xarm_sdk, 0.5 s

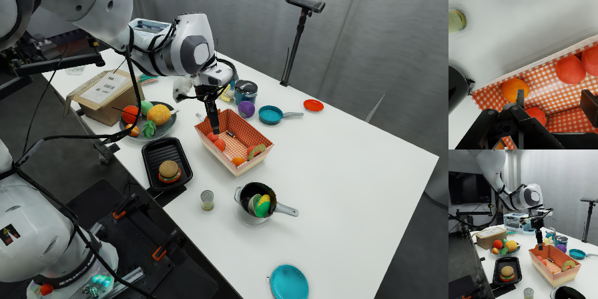R 527 -9 159, -5 -23 -97, 65 73 -21, 65. Camera 99 -391 698, 51 41 -75, 62 -78 0
arm.set_servo_cartesian([527.3, -8.7, 159.1, -167.7, 6.4, 140.0])
arm.set_gripper_position(623)

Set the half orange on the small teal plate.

arm.set_servo_cartesian([552.7, -70.9, 143.3, -165.2, 1.4, 128.3])
arm.set_gripper_position(615)
